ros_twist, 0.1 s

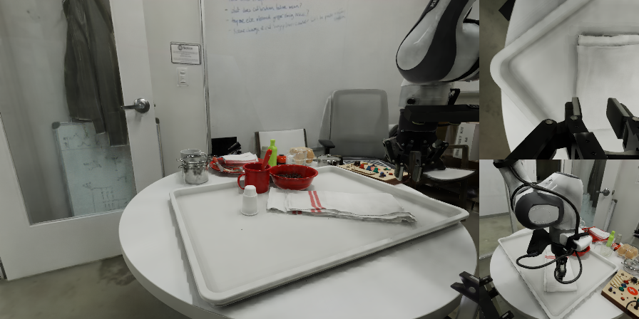R 410 -150 106, 0 0 -100, 68 73 0, 29. Camera 127 480 297, 85 -46 -25, -48 -88 -1

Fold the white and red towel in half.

twist: {linear: {x: -0.001, y: 0.002, z: -0.098}, angular: {x: 0.00, y: -0.04, z: -0.05}}
gripper: {position: 0.030}
